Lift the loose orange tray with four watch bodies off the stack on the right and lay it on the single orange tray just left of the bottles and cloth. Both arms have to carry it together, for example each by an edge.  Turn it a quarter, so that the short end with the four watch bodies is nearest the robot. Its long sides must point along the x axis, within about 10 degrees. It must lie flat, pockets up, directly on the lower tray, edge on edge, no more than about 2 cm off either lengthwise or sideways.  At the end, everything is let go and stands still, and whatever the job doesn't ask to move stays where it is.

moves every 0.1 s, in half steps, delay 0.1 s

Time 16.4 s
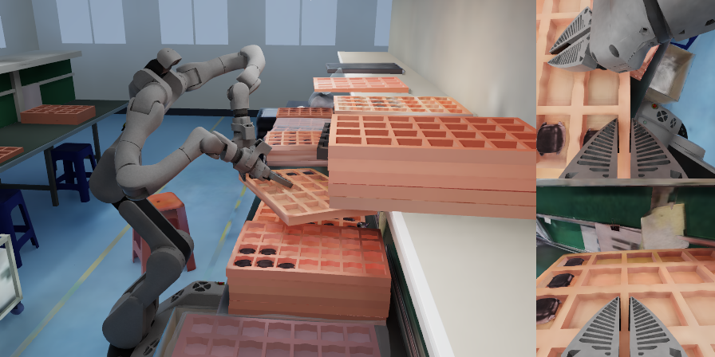C520 R520662681576556534540501408014e393641616 L479663695511596475408499460019e480544789

R483496566500476498490 L478492535502476496490
R486496568498474498490 L478494533502474496490
R485500562498476498490 L481496528500476498490
R489500562498474498490e530482482 L485498526500474498490e476458499
R490500570500470500490 L489498527500470498490e471450489
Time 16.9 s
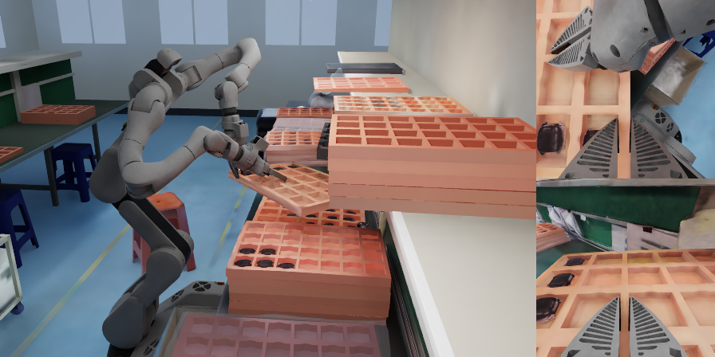C520 R516662697568555548557501418014e397639613 L473663702515596478418500443019e476538792

R498494553500476498490 L498494520500476496490
R504494552500474498490 L506496517500476496490
R502500566500468498490 L506500521502470498490e482470482
R505498546500478498490 L508498517502476498490e475460475
R513500545500478498490 L520502516502478496490
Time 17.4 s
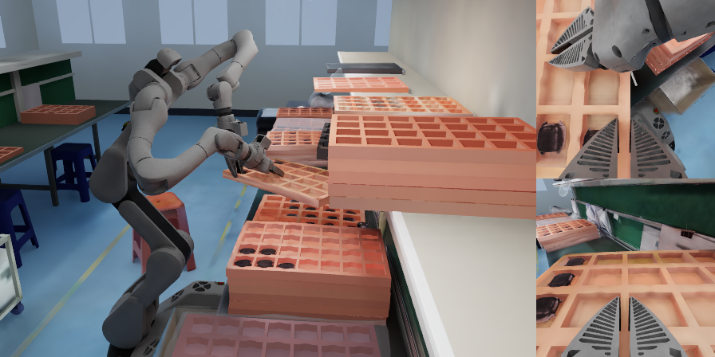C520 R515663712555555563575501434014e407636611 L471663707520596483434500425019e472530789

R515512561500470500490 L524512519500470496490
R513504541500480498490 L520510514500480496490e492484479
R518506538500480498490 L526516515502480498490e493488475
R518522554500474500490 L533526520502476500490
R518514538500482500490 L528520513502482498490
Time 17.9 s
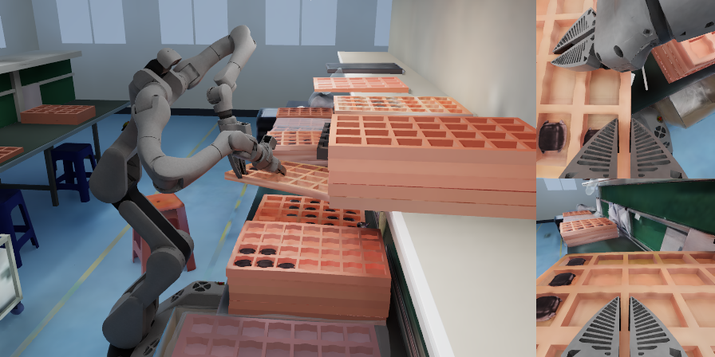C520 R518667725539555574588501453014e420635615 L477667711524596488453501412019e471527784

R522516536500484498490 L532524514502482498490
R528532547500478498490 L540536520502478500490
R522524538502482500490 L534530516500484500490
R526526533500486500490 L536532516500486498490
R529540539500484500490 L542544519502482500490
